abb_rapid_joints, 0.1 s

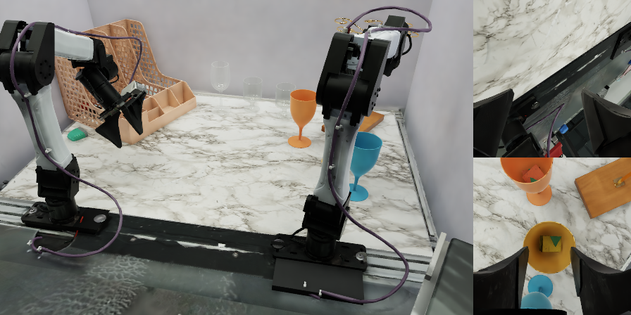R joints -19 89 80 -46 -37 -41, 380 -346 216, 63 43 -65, 56 -83 0, 52. L joints 1 88 63 -69 39 10, 210 212 134, -6 -62 -78, -10 -78 62, 88. Camera -641 -243 687, 81 16 -56, 19 -98 0
T_ROB_R: MoveAbsJ [-18.6,88.5,80.0,-46.1,-36.8,-41.3], vmax, fine, tool0;
T_ROB_R: g_MoveTo 52.4;
T_ROB_L: MoveAbsJ [1.1,88.3,63.4,-69.5,38.8,9.8], vmax, fine, tool0;
T_ROB_L: g_MoveTo 87.7;

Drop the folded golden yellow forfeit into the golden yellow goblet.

T_ROB_R: MoveAbsJ [-18.6,88.2,80.0,-47.0,-37.1,-41.1], vmax, fine, tool0;
T_ROB_R: g_MoveTo 52.2;
T_ROB_L: g_MoveTo 88.0;
